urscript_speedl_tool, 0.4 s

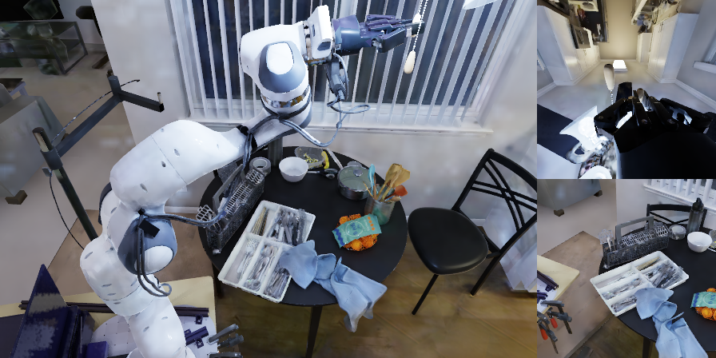R 288 265 726, 99 -15 2, -1 0 100, 16. Camera 1399, 0 68 73, 100 0 0

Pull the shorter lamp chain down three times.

speedl(in_tool([-0.040, 0.001, 0.006, 0.01, 0.01, 0.00]), a=5)
rq_move(254)
